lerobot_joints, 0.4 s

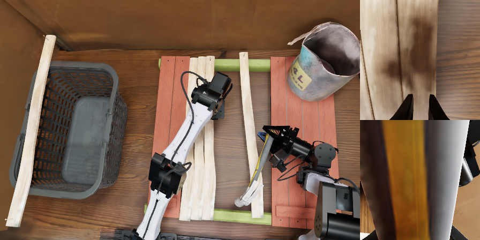R joints -8 110 34 77 -70 -64, 375 -138 171, 45 89 2, 39 -21 90, 35. L joints -25 143 135 -76 -6 -25, 466 44 79, 14 5 -99, -1 -100 -5, 13. Camera 156 7 1128, 26 13 -96, 4 -99 -13
{"right_j1.pos": -7.7, "right_j2.pos": 109.7, "right_j3.pos": 34.0, "right_j4.pos": 76.9, "right_j5.pos": -70.3, "right_j6.pos": -63.7, "right_grip.pos": 35, "left_j1.pos": -25.2, "left_j2.pos": 143.3, "left_j3.pos": 135.0, "left_j4.pos": -75.7, "left_j5.pos": -5.6, "left_j6.pos": -24.8, "left_grip.pos": 13}

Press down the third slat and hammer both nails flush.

{"right_j1.pos": 2.8, "right_j2.pos": 111.9, "right_j3.pos": 33.8, "right_j4.pos": 78.2, "right_j5.pos": -66.3, "right_j6.pos": -68.5, "right_grip.pos": 0, "left_j1.pos": -24.6, "left_j2.pos": 143.1, "left_j3.pos": 134.1, "left_j4.pos": -75.1, "left_j5.pos": -2.8, "left_j6.pos": -23.2, "left_grip.pos": 12}
